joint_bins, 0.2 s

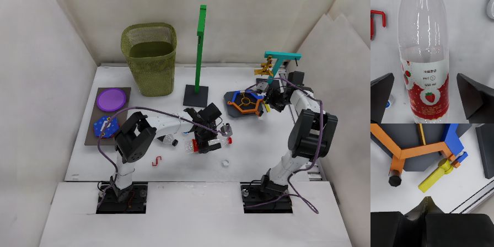R joints -16 99 72 -37 -21 -74, 397 -386 91, 47 23 -85, 81 -50 31, 0. L joints -56 112 80 -35 11 25, 225 -52 46, 5 -42 -91, -99 -13 0, 90. Camera -190 44 943, 50 -1 -87, -1 -100 0

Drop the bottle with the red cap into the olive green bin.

128 128 128 128 128 128 0 128 131 128 131 128 128 255
